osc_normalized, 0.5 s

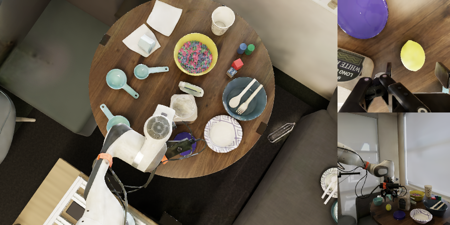R 421 71 83, 0 5 -100, -85 52 2, 69. Camera 346 -30 1481, 12 8 -99, 55 -83 0

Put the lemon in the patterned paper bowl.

[-0.016, 0.077, -0.019, -0.021, 0.014, 0.057, -0.58]
